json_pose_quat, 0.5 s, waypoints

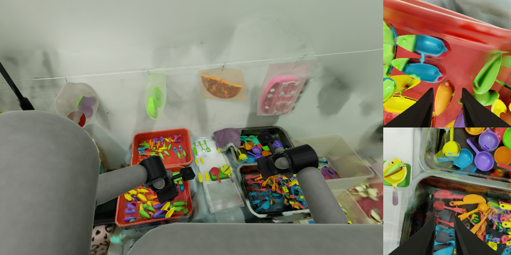R 456 -196 128, 44 13 -89, 28 -96 -1, 21. L 376 146 60, 6 -13 -99, -91 -42 0, 31. Base. Camera 65 59 739, 70 1 -71, 1 -100 -1
{"right": {"position": [0.456, -0.196, 0.128], "rotation": [0.036, -0.961, -0.136, -0.236], "gripper": 0.021}, "left": {"position": [0.376, 0.146, 0.060], "rotation": [0.041, 0.840, -0.538, 0.061], "gripper": 0.031}, "base": [0.000, 0.000, 0.000]}

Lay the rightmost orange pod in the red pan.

{"right": {"rotation": [0.036, -0.962, -0.137, -0.235], "gripper": 0.022}, "left": {"position": [0.379, 0.147, 0.053], "rotation": [0.042, 0.843, -0.533, 0.062], "gripper": 0.032}}
